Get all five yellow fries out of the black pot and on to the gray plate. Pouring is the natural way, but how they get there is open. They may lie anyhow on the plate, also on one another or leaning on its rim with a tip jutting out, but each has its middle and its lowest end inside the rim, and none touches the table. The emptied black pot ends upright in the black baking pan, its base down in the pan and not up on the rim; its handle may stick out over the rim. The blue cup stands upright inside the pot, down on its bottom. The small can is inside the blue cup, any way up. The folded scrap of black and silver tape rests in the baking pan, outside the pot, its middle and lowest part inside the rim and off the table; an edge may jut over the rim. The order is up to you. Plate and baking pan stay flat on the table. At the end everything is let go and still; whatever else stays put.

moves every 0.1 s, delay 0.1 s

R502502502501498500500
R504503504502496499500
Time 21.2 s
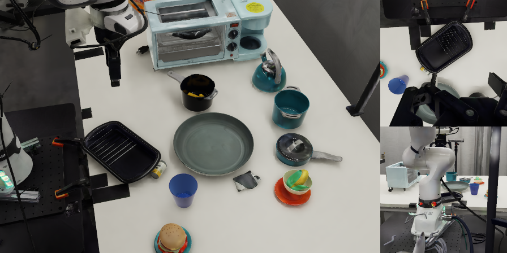C548 R448684459492600498480500598088e339594432

R509508509505490498500
R514513514508485497500
R518518519511480496500
R521522522513477496500
R523523524514476496500
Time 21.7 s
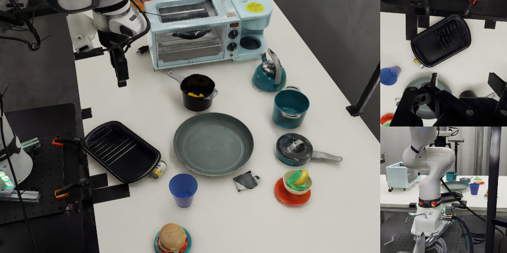C548 R452688463496600505463494593088e342593430

R523524525515475496500
R524523525515475496500
R525523525514474496500
R525523524514474495460
R526523525514474495460
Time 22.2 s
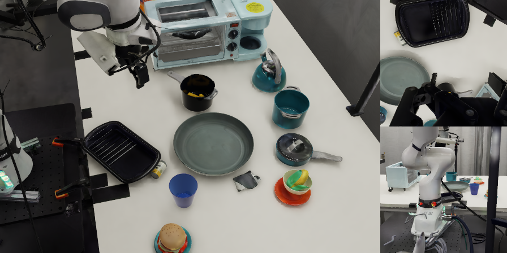C548 R459696471497598521435483574085e352592429

R527522525514474495460
R529521524514475495465
R531520524513475495475
R532520524513475494485
R533521524513474494494
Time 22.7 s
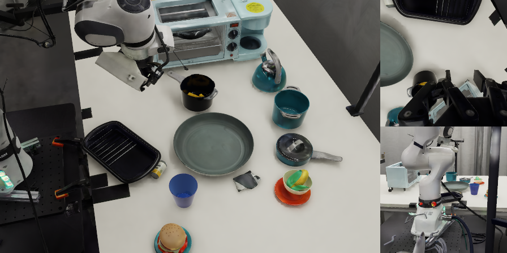C548 R465704479494593536415476547039e365591432

R534522524513474494500
R534523524513474494500
R533523524513474494500
R531522525513474495500
R531521525513474495500
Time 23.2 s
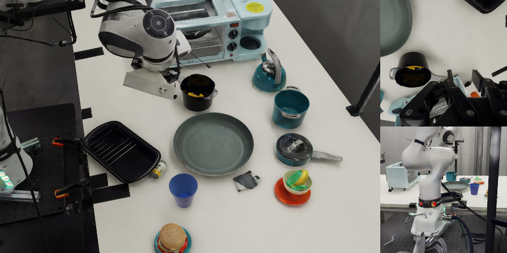C548 R474712487488587548403479514040e380593440

R531521525513473495500
R532521524514473495500
R532521523514473495500
R533522522514474495500
R531521522514475496500
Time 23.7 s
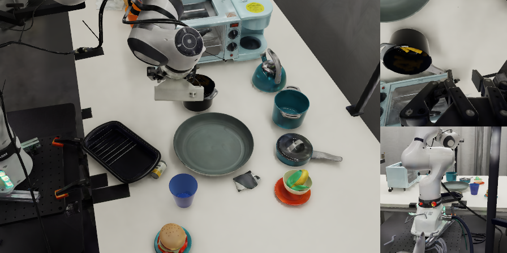C548 R480718494478581554403485483040e395599449

R529519521513477496500
R526515519512481497500
R523512517510484497500
R520508515509487498500
R517505513508489498500
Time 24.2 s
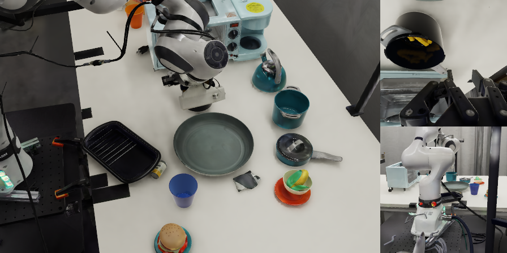C548 R487726500467576556410493457040e409608455

R515503511508490499500
R514502510508491499500
R514502510508492499500
R513502510508492499500
R511501508506494499500
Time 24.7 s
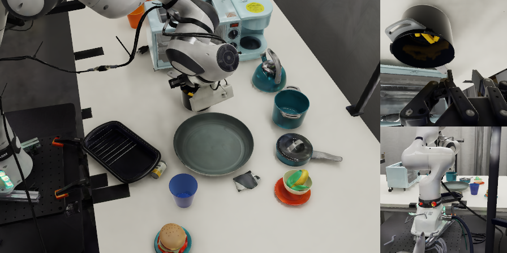C548 R490728502462573557415497448040e415613456

R509500506505496500500
R508498505504498500500
R507496504504498500500
R506495504504498500500
R505495504504499500500
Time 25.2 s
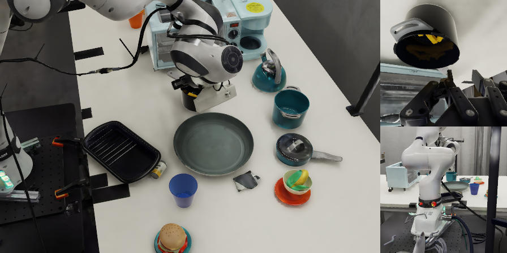C548 R491729503461573557416498445040e417615457

R505497503503499500500
R503499502
R502500502
hold
hold
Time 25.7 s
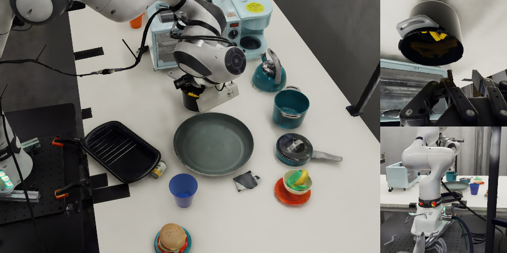C548 R492728504461571559417500444040e418616456

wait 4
R499509499
R499517499
R499519499
R500522499
R502521499
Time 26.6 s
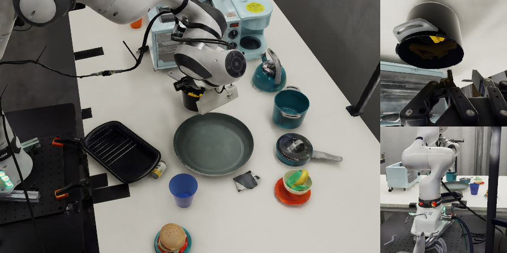C548 R491732504459570558417499444040e419618457

R503520499
R505515499
R505513500
R506512500
R506513500
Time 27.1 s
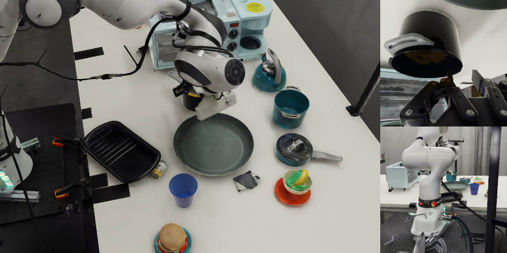C548 R491736504458570559417498444040e421620457

R506513500
R506513500
R505511500
R505509500
R506507500
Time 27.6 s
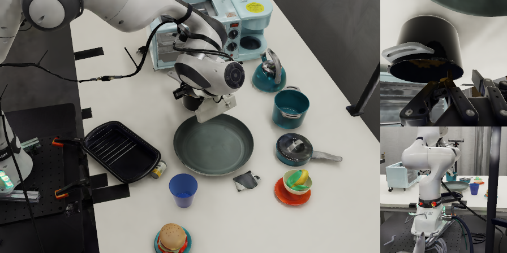C548 R491739504458570559417498444040e422621457

R506505500
R506505500
R504504500
R502503500500501499460
R501502500500501500460
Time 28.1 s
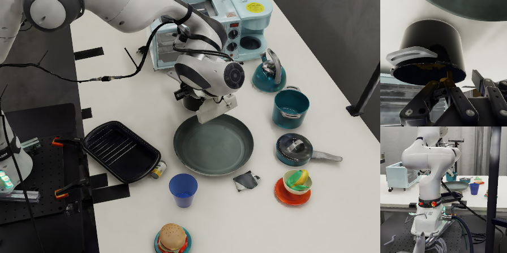C548 R492740504460571558417499444038e422621457

R500501500500501500464
R499500499500500500473
R499499500500500500483
R499499500500500500493
R498499500500500500495
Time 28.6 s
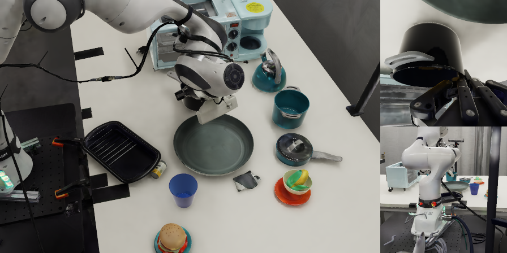C548 R493740504461571559417500445005e422621457

R498499500500500500495
R498499500500500500495
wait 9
R499496500
R499492499
R500481499
R501470499
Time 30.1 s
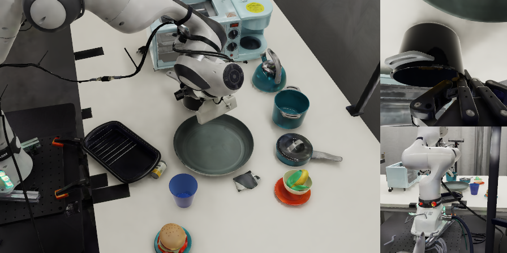C548 R492740504461571559417500445005e422621457

R499449494500500501495
R497431489499501502495
R493431480497504507495
R491439473496507510495
R490458472495512516495
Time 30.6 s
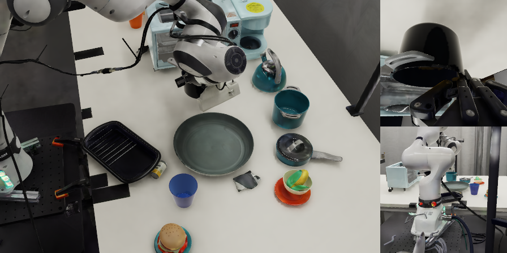C548 R493721502462570561415500447005e417614454

R490474474494515520495
R490486477493517522495
R492490480492517523495
R493490482493518524495
R495488483493519524495
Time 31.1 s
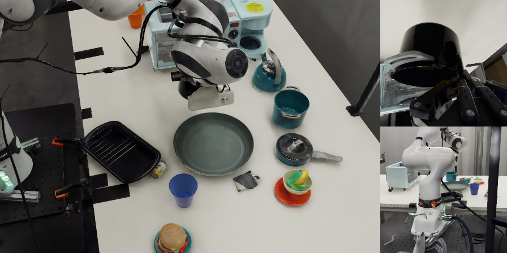C548 R491715494460566564409480464005e414611450

R497488482494520524495
R497489482494520524495
R497490482494520524495
R497491482494520524495
R497492482494520524495
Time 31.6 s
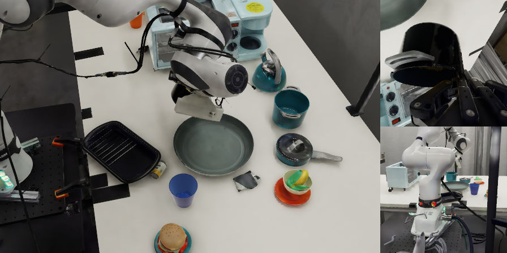C548 R489713488460560569413452491005e414611447

R497492482494520524495
R497492482494520524495
R497492482495520524495
R497491483495519524495
R497491485496517522495
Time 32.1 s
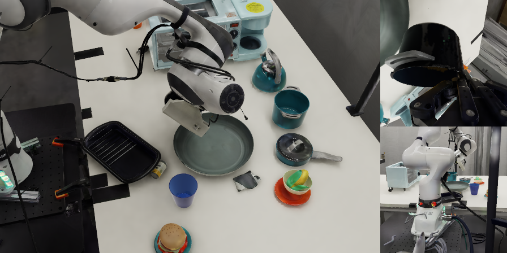C548 R489713482463555574427433513005e415610445

R497491487496514519495
R498491489497513517495
R498491490497512516495
R497490490497511515495
R497489491497510513495
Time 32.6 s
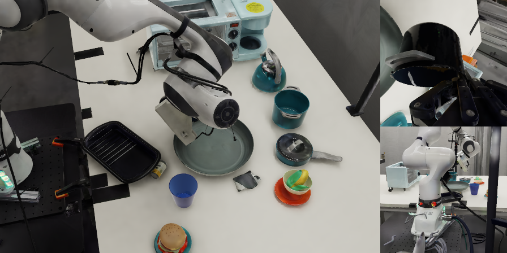C548 R488713477466552578445421528005e415610443

R497489492498508512495
R498488495499506509495
R499489497500504507495
R499490498500502505495
R499490498500502505495
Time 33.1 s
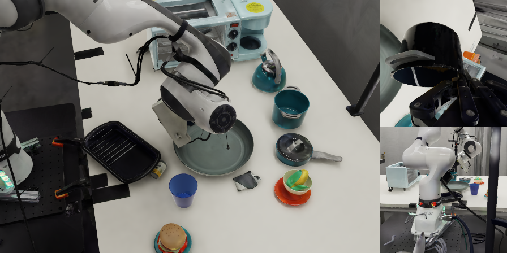C548 R488713476467551579452419533005e414610442

R499490498500501504495
R500491498500501503495
R501494499
R501497500
hold
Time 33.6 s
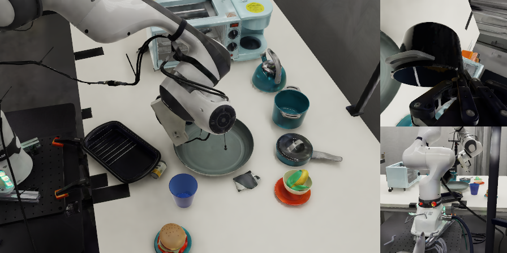C548 R487711475467550580455417533005e414609442

R502501501
R502502501
R502502501
R501502500
R501502499
R501503499
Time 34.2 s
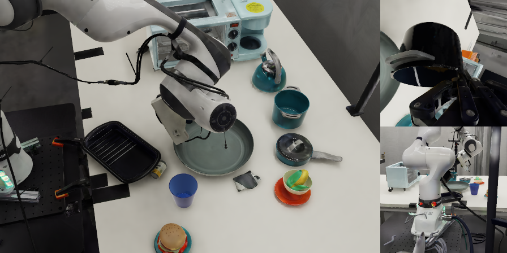C548 R487710476467550580455417533005e413609442

R501503499
R501503499
R501503499
R501502500
hold
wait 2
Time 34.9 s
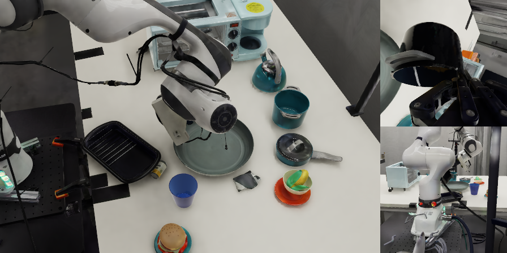C548 R488711475467550580455417534005e414610442

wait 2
R502501500500501503495
R506503499499503506495
R514506498499506513495
R521509497498509518495
R526512496498510521495
R529514495497511522495
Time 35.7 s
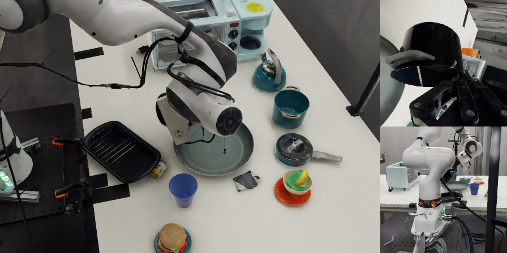C548 R490712476465548581468413537005e418613442

R530514495498511523495
R531514495498511524495
R531513495498511524495
R532512495498511524495
R531511494498510525495
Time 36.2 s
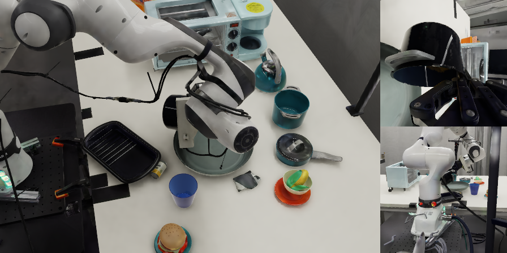C548 R499717474464541584499410543005e428624441

R531510494499509525495
R531510492499509525495
R532510491500509525495
R531506490500508525495
R530502490500508525495
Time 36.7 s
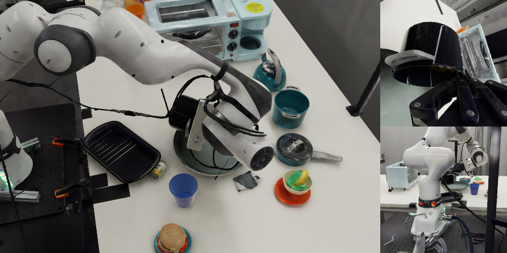C548 R509721472463531588534417544005e436639436

R528497489500507526495
R527493490500507525495
R521493491500505518495
R519493491500504518495
R517493491500504518495
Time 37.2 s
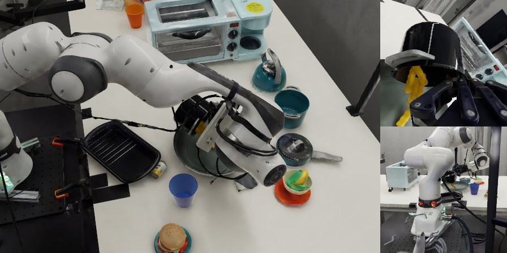C548 R515721470462522590557429542005e440651430

R517493492500504516495
R516494491501504515495
R516495491501503516495
R516495491501504517495
R515495490501503515495
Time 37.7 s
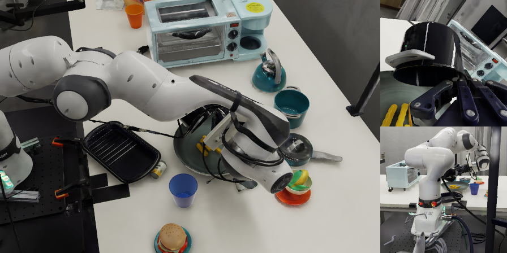C548 R518720469461515591572443541005e442660426

R514496490501503514495
R512495491501503509495
R511495493501503505495
R509495494501502503495
R508494496501502502495
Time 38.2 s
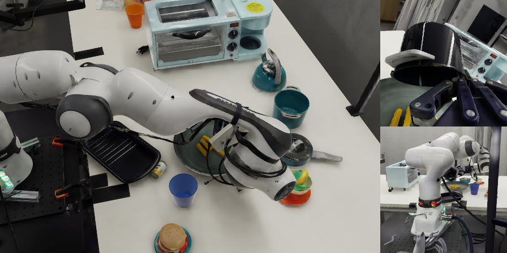C548 R520720467460510591579453540005e442669422

R508493496502502501495
R508494495502503501495
R506495495501503501495
R504497495
R503499498
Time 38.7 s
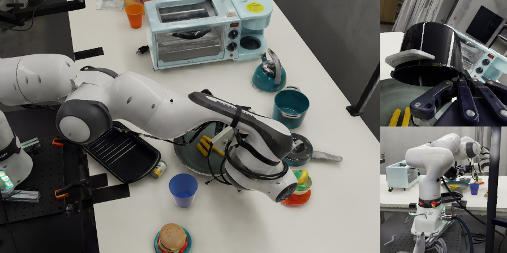C548 R522719466461509592580454538005e442671421

R502500502
R501501503
R501502503
R501502502
R501502502
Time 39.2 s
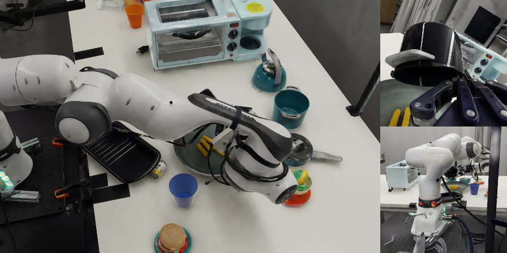C548 R522718466462508592580454537005e442671420

R501502502
R501502502
R501502501
hold
hold
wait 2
